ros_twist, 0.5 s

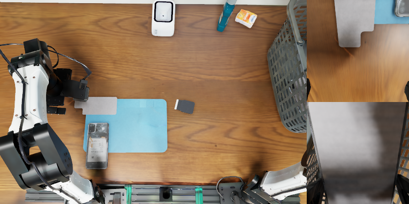R 319 -452 325, 44 -10 -89, 40 -87 29, 76. L 330 341 121, 1 0 -100, -100 10 -1, 98. Camera 41 60 919, 31 -1 -95, -5 -100 0

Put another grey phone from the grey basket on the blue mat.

right_twist: {linear: {x: 0.023, y: 0.118, z: 0.005}, angular: {x: 0.14, y: -0.04, z: 0.30}}
right_gripper: {position: 0.062}
left_twist: {linear: {x: -0.001, y: -0.001, z: 0.001}, angular: {x: 0.00, y: -0.01, z: 0.00}}
left_gripper: {position: 0.098}
